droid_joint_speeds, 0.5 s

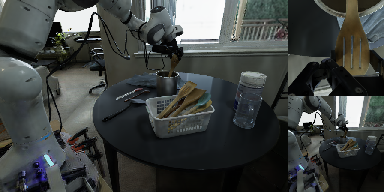R joints 8 34 -5 -92 16 162 -13, 830 51 241, 58 8 -81, -10 99 3, 60. Camera -1 -569 499, 59 67 -46, 74 -68 -3

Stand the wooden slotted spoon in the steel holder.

[0.00, 0.00, 0.00, -0.01, 0.01, 0.01, -0.01, 0.78]
